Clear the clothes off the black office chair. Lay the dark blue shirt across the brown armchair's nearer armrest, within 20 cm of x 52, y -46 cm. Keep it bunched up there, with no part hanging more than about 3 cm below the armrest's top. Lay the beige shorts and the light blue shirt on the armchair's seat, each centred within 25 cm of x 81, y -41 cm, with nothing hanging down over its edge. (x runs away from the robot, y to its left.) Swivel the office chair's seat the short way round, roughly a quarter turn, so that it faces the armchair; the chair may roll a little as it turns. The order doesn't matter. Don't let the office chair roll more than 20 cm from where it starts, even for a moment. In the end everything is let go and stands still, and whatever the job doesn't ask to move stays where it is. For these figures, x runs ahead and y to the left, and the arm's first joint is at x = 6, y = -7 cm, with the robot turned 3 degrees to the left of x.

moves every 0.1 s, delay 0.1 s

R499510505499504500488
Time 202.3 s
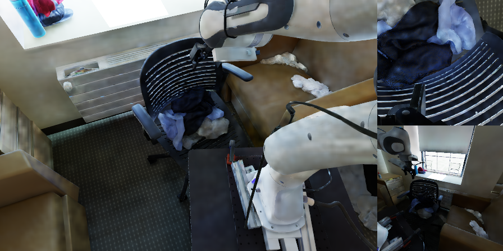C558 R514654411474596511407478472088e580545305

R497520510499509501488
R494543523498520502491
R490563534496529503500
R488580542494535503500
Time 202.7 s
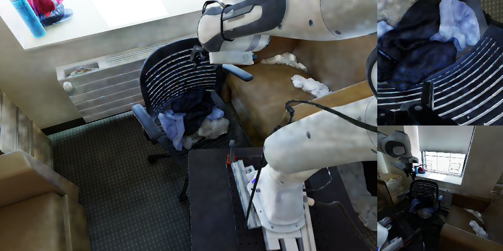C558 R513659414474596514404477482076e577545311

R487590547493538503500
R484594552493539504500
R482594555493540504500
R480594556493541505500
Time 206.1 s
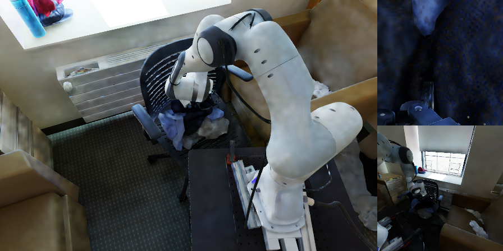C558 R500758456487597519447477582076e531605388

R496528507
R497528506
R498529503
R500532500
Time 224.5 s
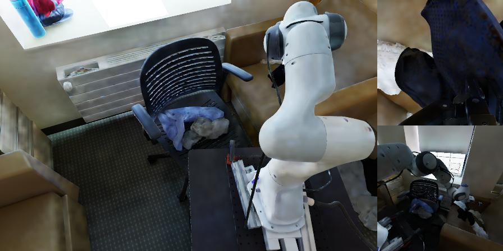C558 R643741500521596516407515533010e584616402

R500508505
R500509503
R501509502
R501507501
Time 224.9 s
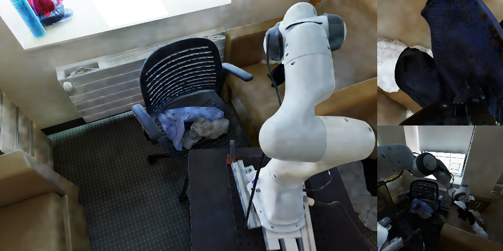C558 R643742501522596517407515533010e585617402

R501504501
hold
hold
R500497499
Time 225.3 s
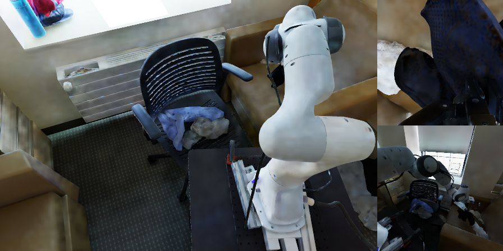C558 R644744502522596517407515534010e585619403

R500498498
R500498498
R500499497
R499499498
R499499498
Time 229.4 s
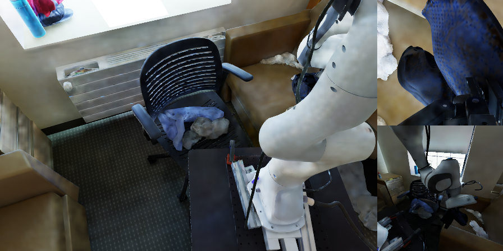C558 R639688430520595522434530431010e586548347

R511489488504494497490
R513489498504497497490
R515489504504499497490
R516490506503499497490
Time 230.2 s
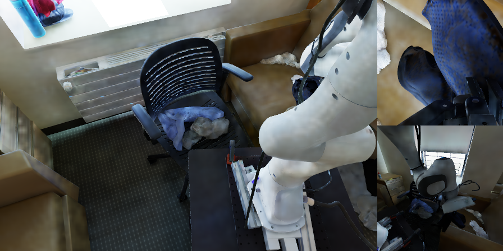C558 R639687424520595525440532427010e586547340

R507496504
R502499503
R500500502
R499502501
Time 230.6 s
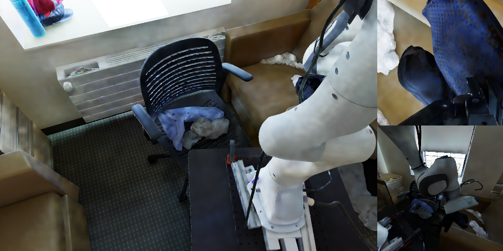C558 R642685425522594527440534428010e587547340

R499502501
R499502501
R498502501
R498502501
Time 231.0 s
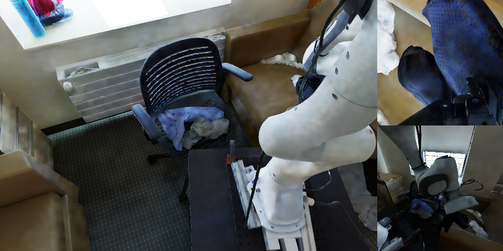C558 R642685425521594527439534428010e587547340

R498502501
R499502501
R499502500
hold
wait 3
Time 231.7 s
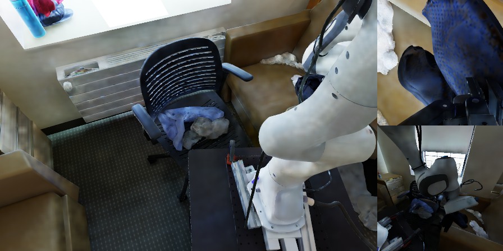C558 R641686425521594526440534428010e586547341

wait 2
R510503504500499500490
R519506508
R531511513499497499490
R539515515499496498490
R545518516498495498490
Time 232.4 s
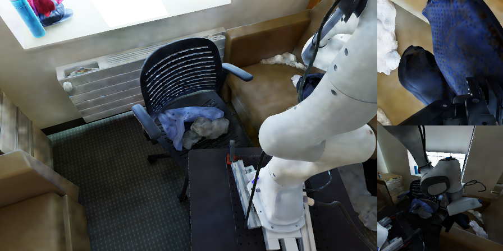C558 R645687428520594527439534428010e587548345

R548519516498495498490
R549519516498495498490
R548519516498495499490
R547519517498495499490
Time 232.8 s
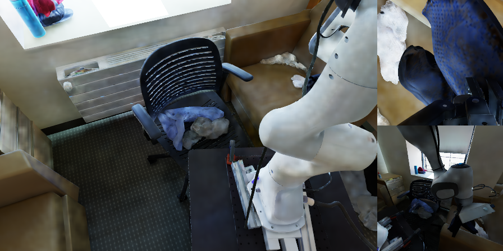C558 R658691432521594527443534425010e592553355

R545519517499496500490
R545519518499496500490
R544520517499496501490
R542520516499496501490
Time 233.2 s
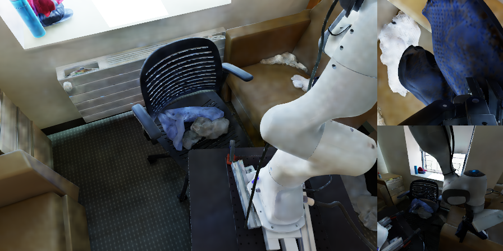C558 R670696437522594527446535423010e599559362

R539521515499497501490
R536522513499497501490
R533523512
R532524512
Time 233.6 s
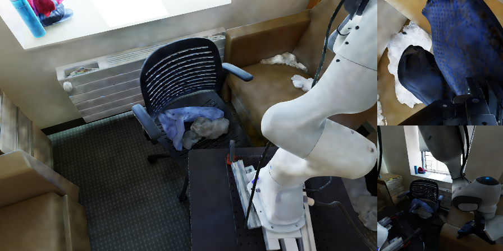C558 R681700441522594527448535422010e607565367

R532524511
R530524510499499502490
R527524509499499503490
R523524507498499504490
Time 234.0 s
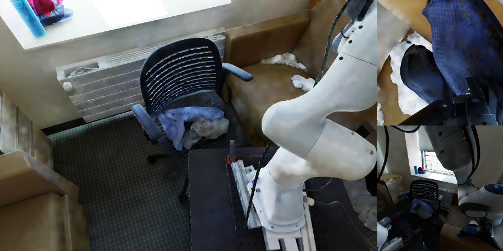C558 R689707445522594527448534422010e612572371

R520523506498498505490
R518523505498498506490
R516523504498498506490
R516524502497498506490
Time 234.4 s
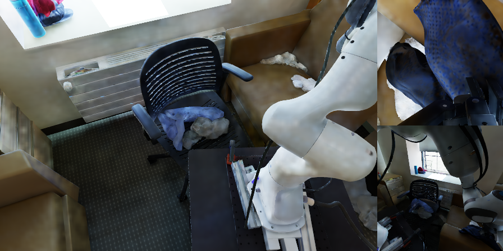C558 R694713447518595525446531421010e617578373

R515525502497498506490
R514524501497498506490
R513524500497498505490
R511518498498498504490
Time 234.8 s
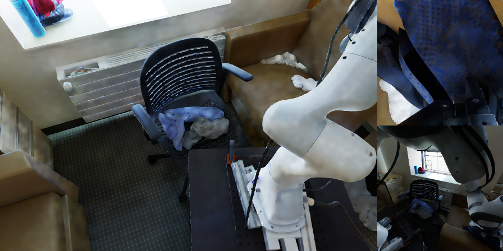C558 R696718448513596523445526421010e620584375

R509514497498498503490
R506511495498498502490
R504510494498498502490
R503510493
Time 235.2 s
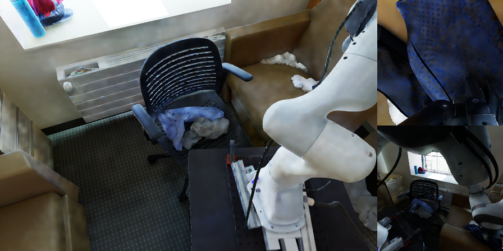C558 R698720450511597523445525421010e622587376

R503510492
R503510493
R502509493
R502509493
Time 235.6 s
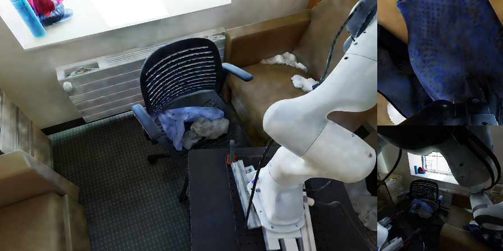C558 R699720449510597523445524420010e623587375

R501509493
R501508493
R501508493
R501508493
R500497494
R499486496498501502490
R497467498498502504490
R496449501499503505490
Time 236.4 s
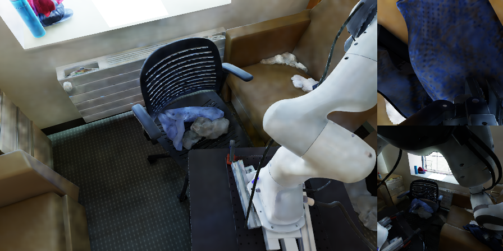C558 R699720450509597522445523419010e623587375

R494434502499505506490
R492427501499506506490
R488425496498506506490
R484427492498506506490
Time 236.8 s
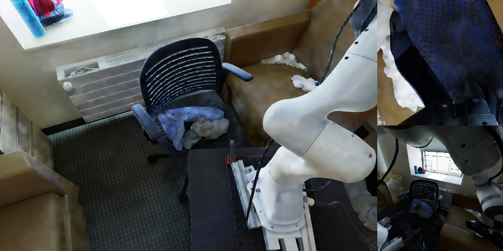C558 R698705452503597522443520421010e620581372

R481440487497514506490
R480453484497523505490
R480467481496532504490
R478475480496538503490
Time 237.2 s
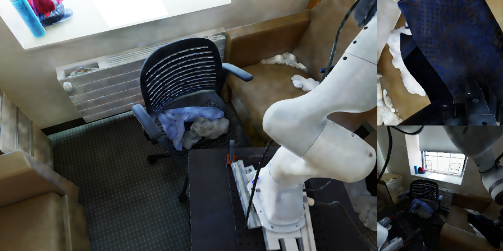C558 R696689452501598521431516429010e616573369

R478479479495541503490
R478479478496543503490
R478478477496544502490
R478478475497544502490
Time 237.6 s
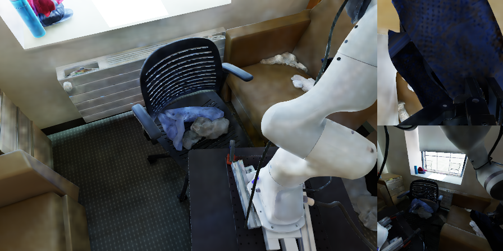C558 R693686448504599515409510460010e610568369

R478479473497544502490
R477479472497544502490
R477480472498542503490
R477481474498540503490
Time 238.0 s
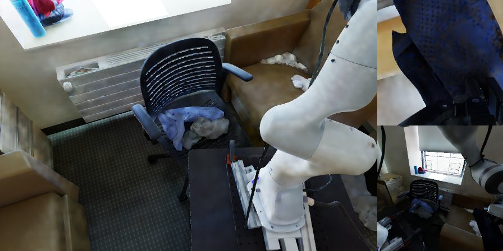C558 R689683443508599509400508502010e604565368

R479483476498535502490
R480484478498530502490
R483486482499523502490
R485487484500517501490
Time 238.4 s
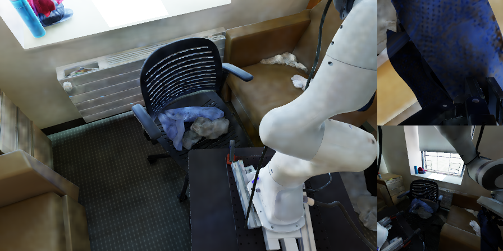C558 R686680439508600503406507533010e600562367

R488488487500511501490
R489489488500507501490
R490490490500505501490
R491490491500504500490
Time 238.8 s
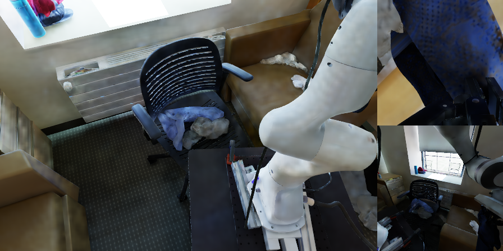C558 R685680438508600502409506542010e599561366

R491490491500503500490
R491490492
R491490493
R493492495
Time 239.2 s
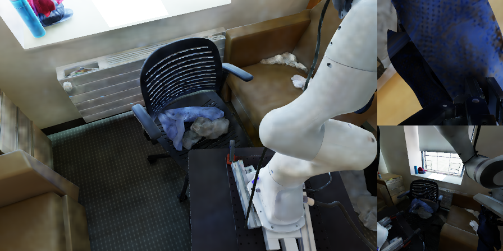C558 R684679437508600502410507544010e598560365

R496496497
R499499498
hold
R502502501
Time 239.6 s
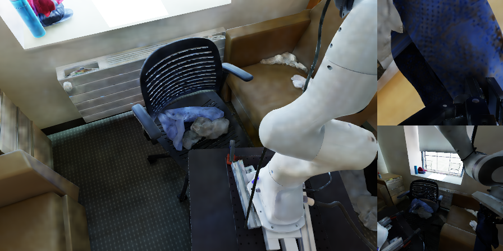C558 R682677435508600502411506545010e597558363

R502502502
R502502502
R502502502
R503502502
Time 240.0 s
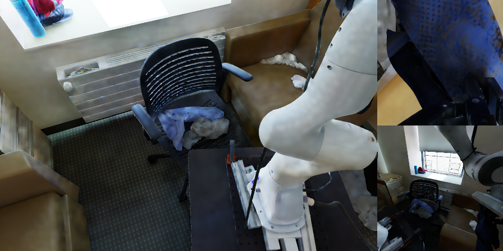C558 R682677435508600502411506545010e597558363

R503502502
R503501502
R503501502
R503501502
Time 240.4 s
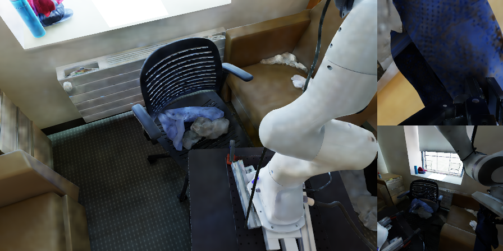C558 R682677435508600502411506545010e597558363

R503501502
R503501503
R502500502
R502500502
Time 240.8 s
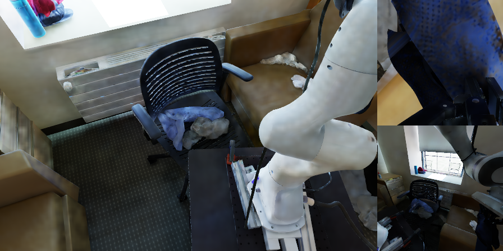C558 R682677435508600502411506545010e597558363

hold
hold
hold
hold
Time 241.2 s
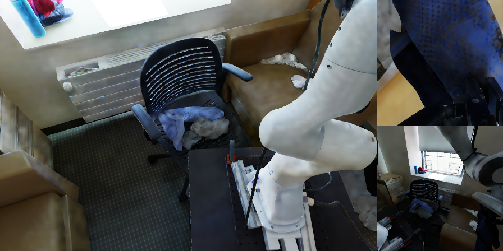C558 R683677436508600502411506544010e597559363

hold
hold
hold
hold
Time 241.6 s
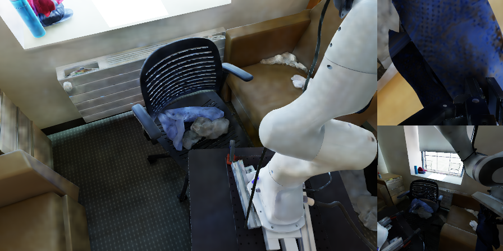C558 R683677436508600502411506544010e597559363

hold
hold
hold
hold
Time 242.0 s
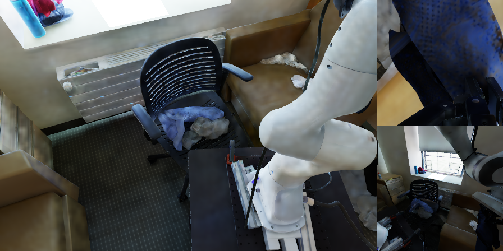C558 R683677436508600502411506544010e597559363

hold
hold
hold
hold
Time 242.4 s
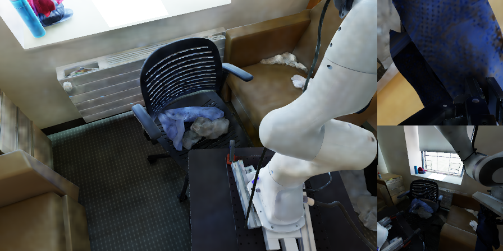C558 R683677436508600502411506545010e597559363

hold
hold
hold
hold
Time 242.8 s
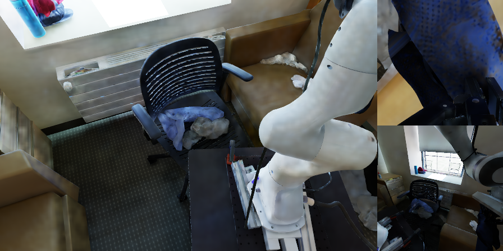C558 R683677435508600502411506545010e597559363

hold
hold
hold
hold
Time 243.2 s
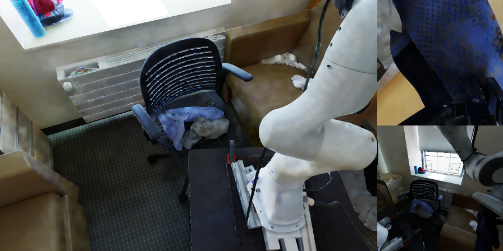C558 R683677435508600502411506545010e597559363

hold
hold
hold
hold
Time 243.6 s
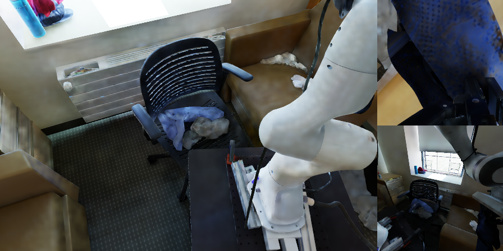C558 R683677436508600502411506545010e597559363

hold
hold
hold
hold
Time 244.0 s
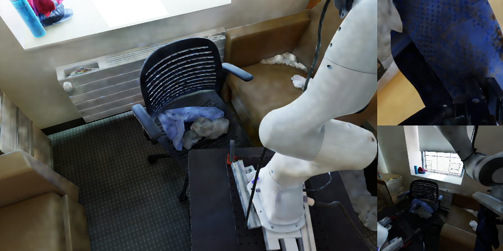C558 R683677436508600502411506545010e597559363

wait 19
R502508500500494501490
R505517501500487501490
R512538504499479501490
R519556506498474501490
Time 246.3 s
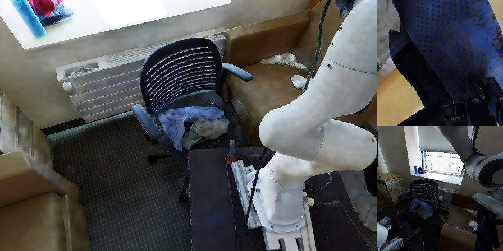C558 R683679436507600503408505538010e598560364

R527571510498480500490
R533578514498488500490
R532572515498494499490
R528563515499497499490
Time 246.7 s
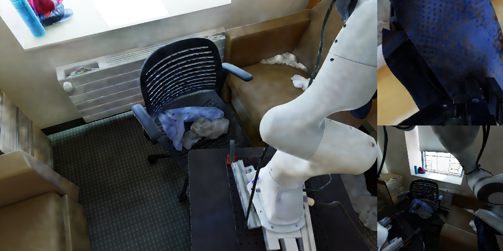C558 R688697436505600504402505521010e605568371

R521552514
R516543513
R512537511
R507538508
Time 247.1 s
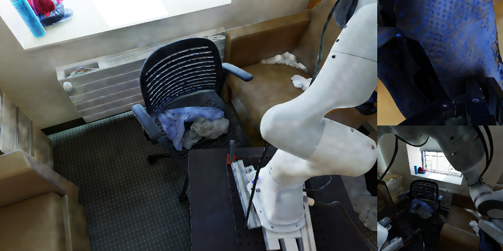C558 R694710439507600504402506520010e612578377

R502533506
R498530506498498502490
R495528505498498502490
R493527505498498502490
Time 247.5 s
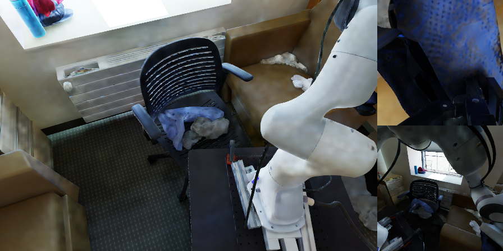C558 R697712440508600505402507521010e613581378

R491527504498498502490
R491527504498498502490
R491527503498498502490
R491526503498498502490
R494516503498498502490
R497506502498498502490
R496507502498498503535
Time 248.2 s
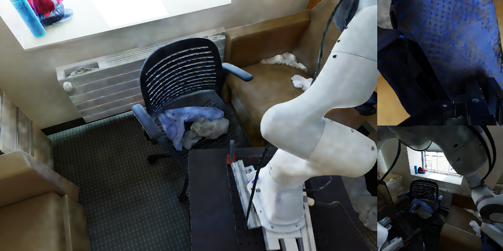C558 R698712440508600505402507521010e614581378

R495508501497498503535
R494509500497498503534
R496509500497499502525
R497508500498499502515
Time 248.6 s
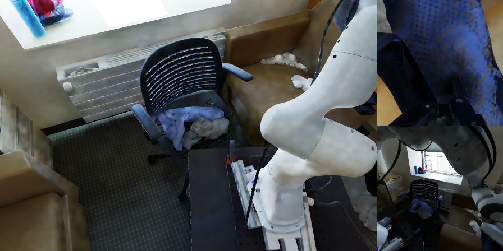C558 R697712440508600505402507520034e614581379

R498508500498499502506
R498506500
R500504501
R500502501
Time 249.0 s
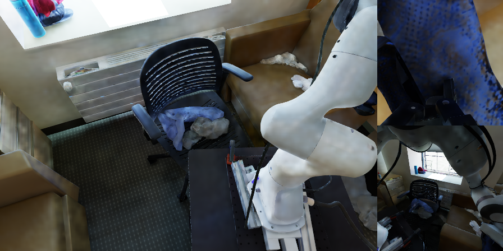C558 R696714440506600503402505520045e614582379

hold
hold
hold
hold
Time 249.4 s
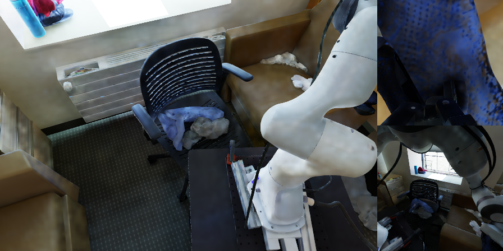C558 R697714441506600503402505519045e614583379

R499487498
R499475498
R492450494499499500525
R485428490499498500525
R470415482498486501522
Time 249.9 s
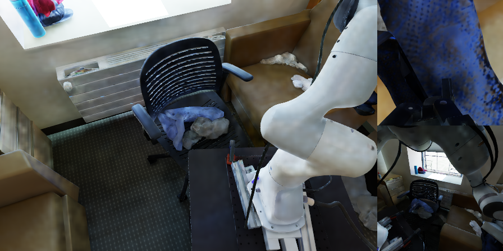C558 R697708441506600503402505518053e613580378

R455412473498476502512
R443420465497469503500
R438429459497467504500
R441442461498470504500
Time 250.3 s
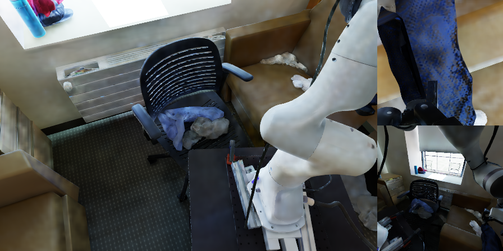C558 R690684438504600502400504495069e605566368

R446452464498474503500
R456465471499480502500
R465475477499484501500
R475486484500490500500
